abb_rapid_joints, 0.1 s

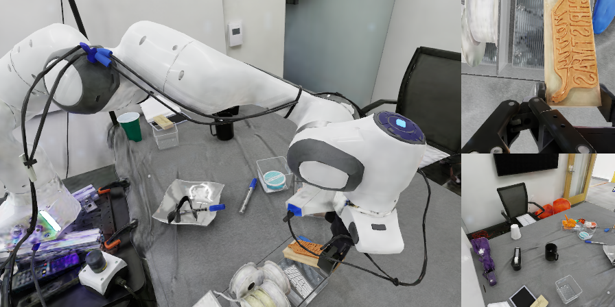R joints -32 63 -19 -55 22 110 22, 567 -501 105, -5 11 -99, 96 28 -2, 52. Camera 252 -727 635, 33 75 -57, 89 -44 -7
MoveAbsJ [-32.1,63.3,-19.0,-55.3,21.5,109.7,22.3], vmax, fine, tool0;
g_MoveTo 52.4;

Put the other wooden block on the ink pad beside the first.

MoveAbsJ [-29.3,51.4,-19.5,-64.1,19.6,105.7,19.4], vmax, fine, tool0;
g_MoveTo 12.7;
